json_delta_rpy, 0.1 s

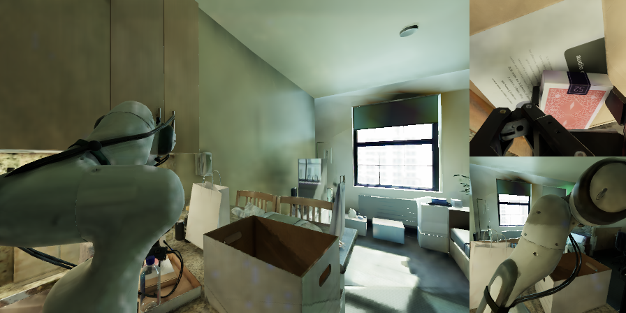R 382 518 41, 18 31 -93, -75 66 8, 70. Camera -105 -336 541, 80 59 1, 59 -80 -1

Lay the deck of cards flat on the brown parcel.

{"arm": {"grip": 0.96}}
